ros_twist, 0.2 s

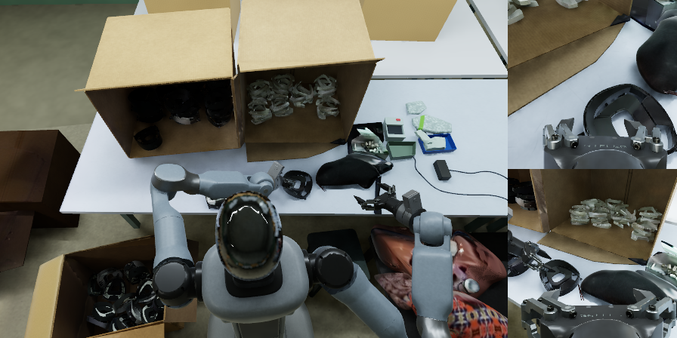R 306 -451 259, 76 30 -57, 38 -92 3, 103. L 513 -207 44, 47 -48 -74, -72 -70 0, 74. Camera -189 -1 1303, 52 -4 -85, -11 -99 -2

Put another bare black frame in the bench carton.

right_twist: {linear: {x: 0.000, y: 0.000, z: 0.000}, angular: {x: 0.00, y: 0.00, z: 0.00}}
right_gripper: {position: 0.103}
left_twist: {linear: {x: 0.003, y: -0.007, z: -0.039}, angular: {x: 0.01, y: 0.01, z: 0.00}}
left_gripper: {position: 0.075}
